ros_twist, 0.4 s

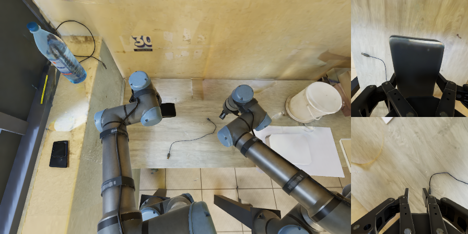R 574 -36 126, 12 -7 -99, -83 54 -14, 31. L 516 332 191, 4 -17 -98, 97 24 -1, 80. Camera 203 238 991, 34 1 -94, 11 -99 3

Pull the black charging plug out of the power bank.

right_twist: {linear: {x: 0.025, y: -0.081, z: 0.085}, angular: {x: 0.00, y: 0.00, z: 0.00}}
right_gripper: {position: 0.032}
left_twist: {linear: {x: -0.082, y: 0.085, z: 0.106}, angular: {x: 0.01, y: 0.00, z: 0.71}}
left_gripper: {position: 0.040}
